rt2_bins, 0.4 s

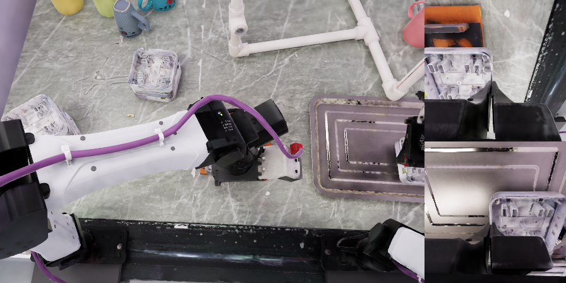R 203 -395 44, 36 -1 -93, -4 -100 0, 2. L 151 -12 80, -2 -27 -96, -100 0 2, 2. Camera -2 7 706, 34 3 -94, 3 -100 -2

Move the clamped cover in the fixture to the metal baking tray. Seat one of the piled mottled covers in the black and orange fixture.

0 128 128 128 128 128 128 255 128 128 128 128 128 128 255
